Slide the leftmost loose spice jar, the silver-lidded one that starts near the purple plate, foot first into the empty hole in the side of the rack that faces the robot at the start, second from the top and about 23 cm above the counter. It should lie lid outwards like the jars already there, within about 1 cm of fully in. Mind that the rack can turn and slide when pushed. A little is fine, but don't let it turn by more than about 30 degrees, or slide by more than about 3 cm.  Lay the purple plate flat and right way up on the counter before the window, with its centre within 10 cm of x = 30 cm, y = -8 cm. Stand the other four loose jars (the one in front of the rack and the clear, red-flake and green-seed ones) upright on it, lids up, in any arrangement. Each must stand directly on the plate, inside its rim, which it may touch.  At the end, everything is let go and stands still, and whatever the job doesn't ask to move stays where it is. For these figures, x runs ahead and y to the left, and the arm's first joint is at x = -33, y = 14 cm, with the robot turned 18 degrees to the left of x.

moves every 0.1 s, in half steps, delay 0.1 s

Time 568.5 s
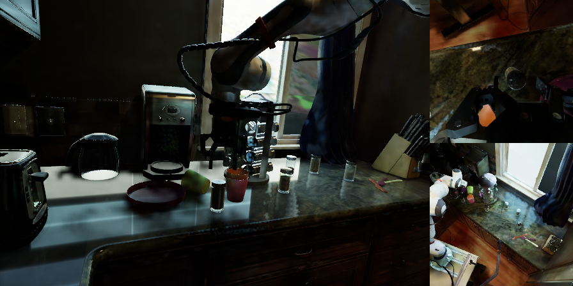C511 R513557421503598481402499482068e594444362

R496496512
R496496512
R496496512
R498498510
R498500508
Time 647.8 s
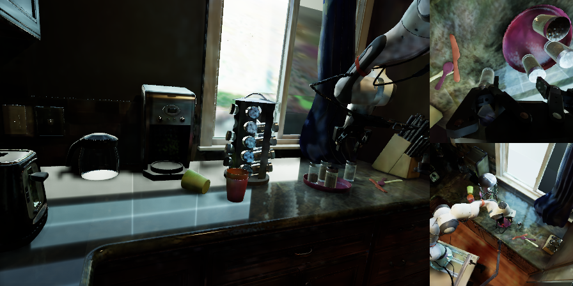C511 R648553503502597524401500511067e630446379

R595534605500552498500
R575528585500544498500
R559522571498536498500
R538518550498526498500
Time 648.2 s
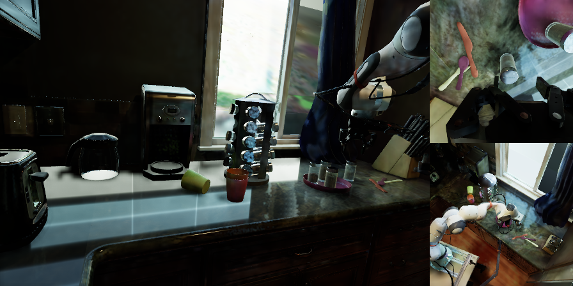C511 R661556515508596525405499532067e633457388

R524514536496518498500
R512512522496512498500
R506510510494510498500
R504508504494508498500
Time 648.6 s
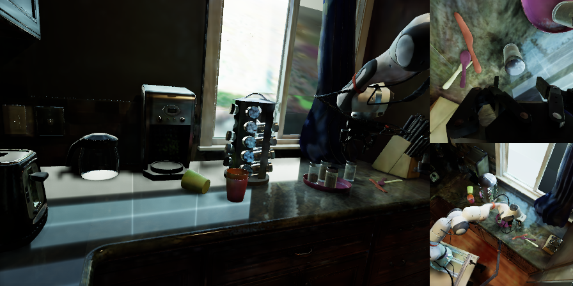C511 R666557522510596525409499540067e634464393

R504508500494508498500
R504508498494506498500
R504510496494506498500
R504510498496506498500
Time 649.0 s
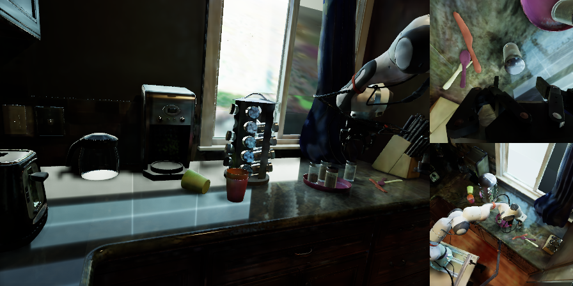C511 R666557522510596524409499542067e634465393

R502508498
R498504500
hold
hold
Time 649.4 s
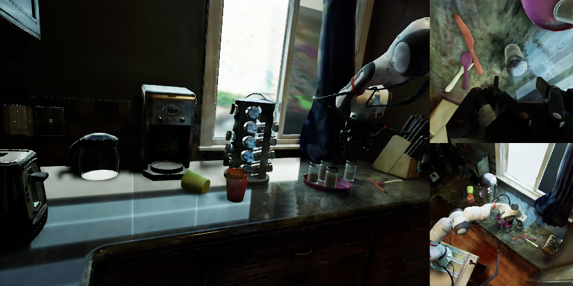C511 R667559522511597523410500544067e634467394

R500496498
R502498496
R504498496
R502500496
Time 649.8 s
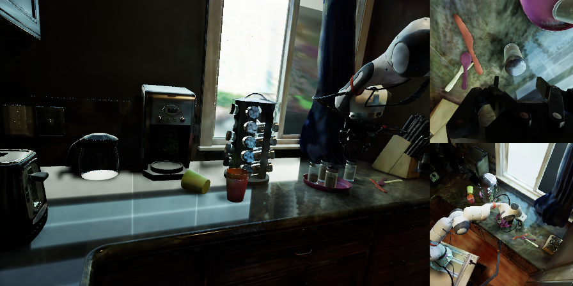C511 R666558522512597523410500544067e634467394

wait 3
R498514496
R498528496
R498550498
R496570500
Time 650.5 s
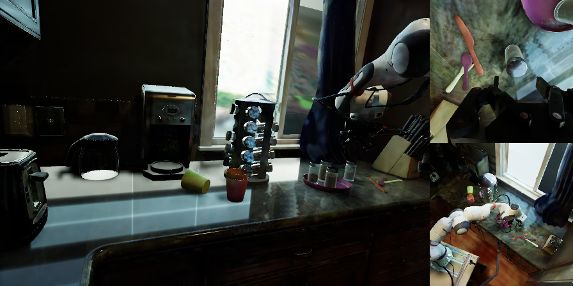C511 R667560521512597522410501544067e634467394

R494574506
R494574510
R492556512506498502500
R494538514506500502500
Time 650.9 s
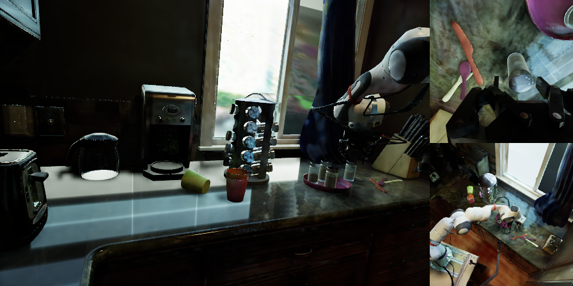C511 R667570520513597520410503544067e633471396

R494518514506500502500
R494506516508500504500
R494500516508500504500
R494500516508500504500
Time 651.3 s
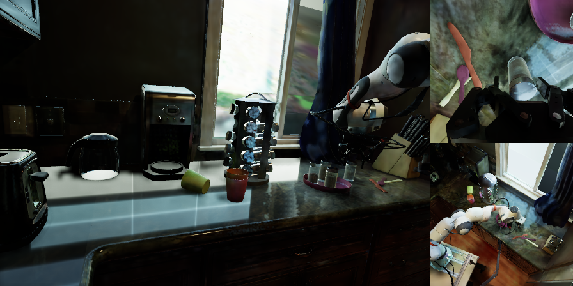C511 R667573520513597520410503544067e633473397

R494500516508500504500
R494500514508500504500
R496502512506500502460
R498504506502500502460
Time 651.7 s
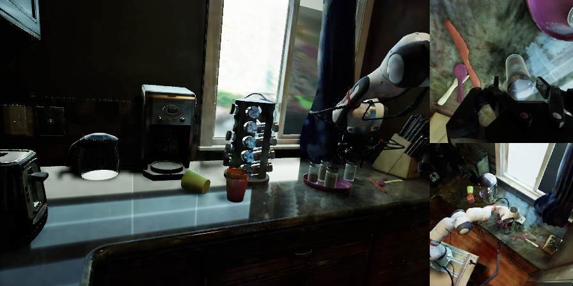C511 R666573521512597522410501544066e634473397

R500504502502500502460
R500504500500500500460
R500488500500500500460
R500476498500498500460
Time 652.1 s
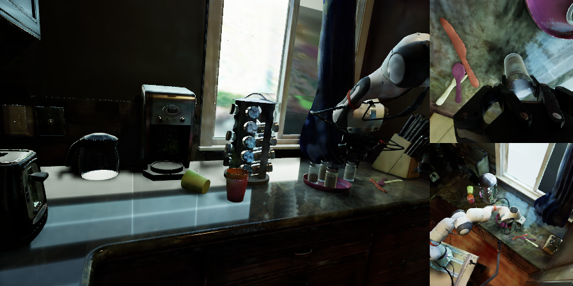C511 R666573522511597523410500544043e634473397

R500450498500498500460
R500424498500498500460
R500412498
R500410492
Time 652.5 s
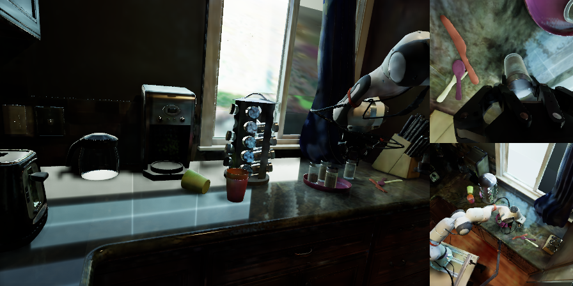C511 R666569523511596525410499544043e634472396

R500428486494498500490
R502448482492498498490
R502466482492498498490
R504478482492498496490
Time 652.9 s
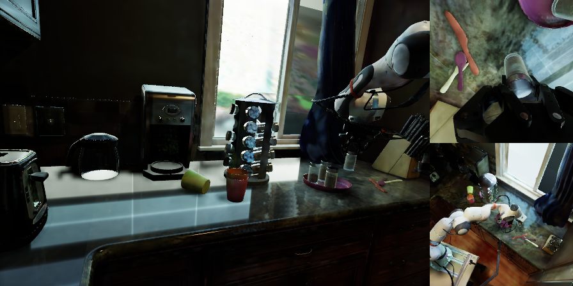C511 R666561524510596526410498544043e634468395

R504482482492498496490
R504482482492498496490
R504482482492498496490
R504482484492498496490
R506482486494498496490
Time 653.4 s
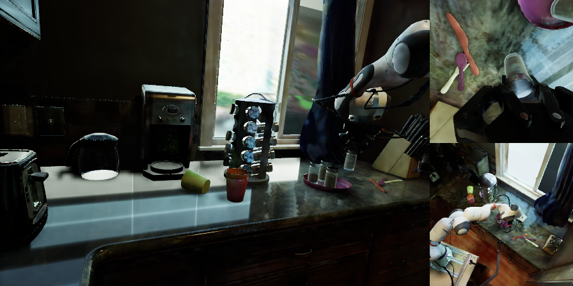C511 R665560523510596525410498544043e634467394

R506484490
R504490494
hold
R498504498
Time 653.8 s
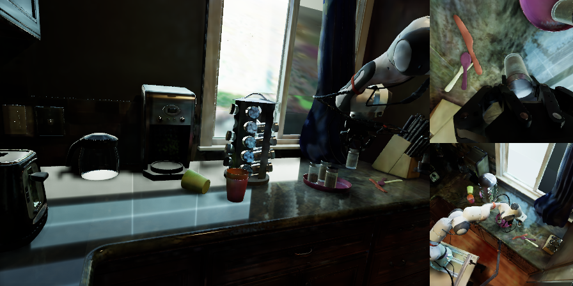C511 R666558522511597523410500544043e634466394

R498506500
R500506500
R502506500
R502506500
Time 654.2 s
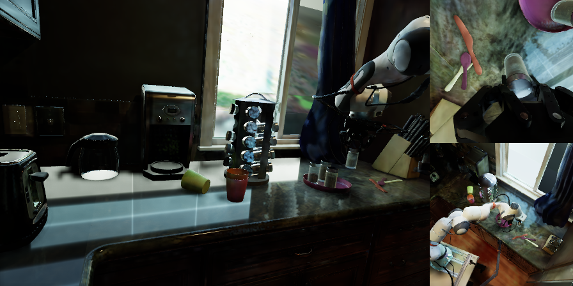C511 R666558522511597523410500543043e634466394

R502504500
hold
hold
R500500504
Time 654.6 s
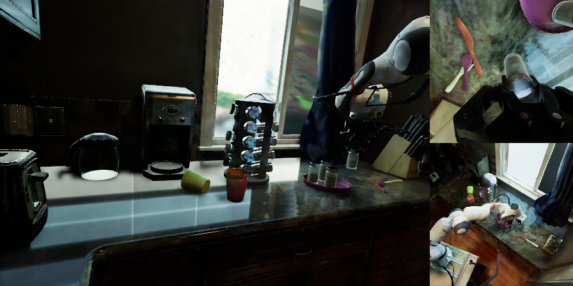C511 R666558521511597522410501543043e634466393

R500500504
R490500494
R482500484
R464498462
R447494442
R427488415
R411484393
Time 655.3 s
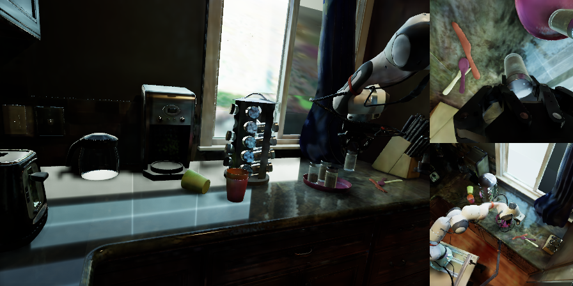C511 R662560518512597523409501542043e631462391

R403486377
R401490369
R419514385
R439538405
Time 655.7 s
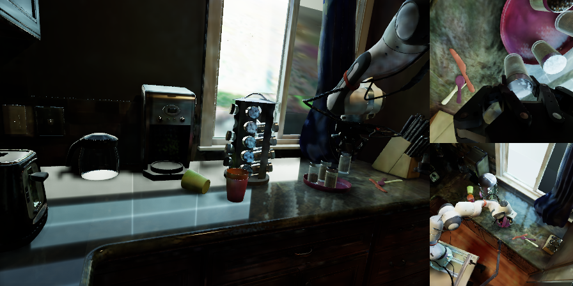C511 R650560507512597523409502542043e625452384

R467552436
R488558464
R498546486
R498534500504504502490
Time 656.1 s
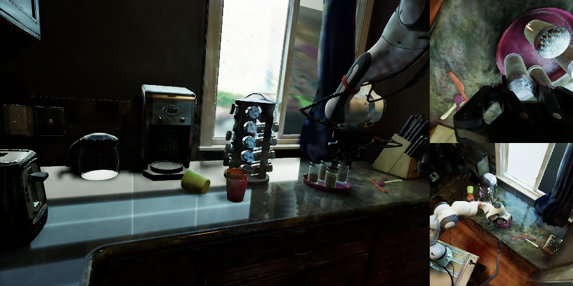C511 R642568494512597521409502542043e622447380

R496524510504504502490
R494518514504504502490
R492510514504504502490
R492506516504504504490
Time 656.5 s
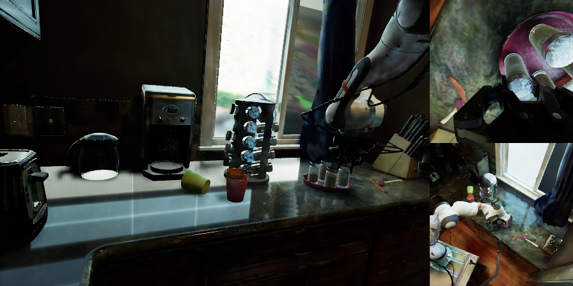C511 R643572493512597521409503542043e622448380

R490504516504504504490
R490502516504504504490
R490502516504504504490
R494502514504504502490
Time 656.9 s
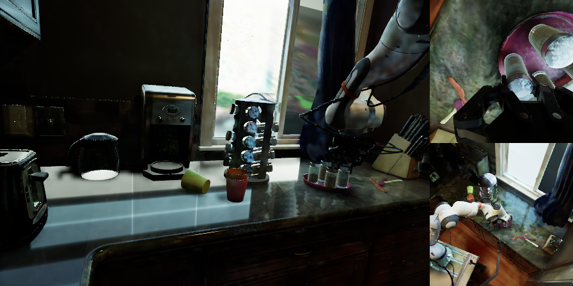C511 R642572493512597521409502542043e622448381

R498502512
R502502510
R502502508
R502502506
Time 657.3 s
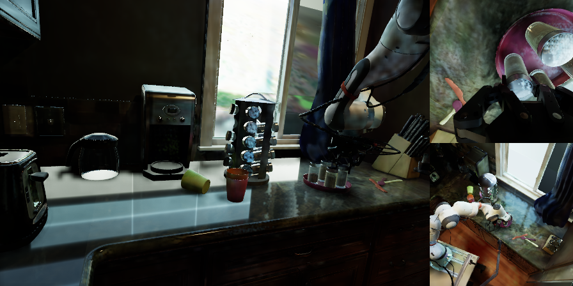C511 R642572494512597523410501543043e622449381

hold
hold
hold
hold
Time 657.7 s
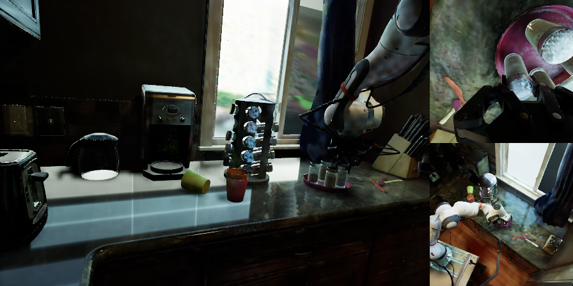C511 R642572495512597523410501543043e622449381

hold
R500500498500500500517
R500500498500500500517
R500500498500500500517
R500500498500500500512
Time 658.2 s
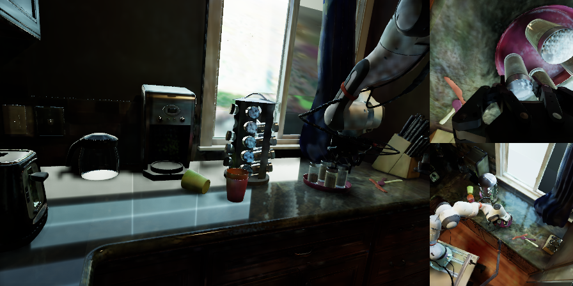C511 R642572495512597523410501543048e622449381

R500488498
R498474498
R498448498
R500424494
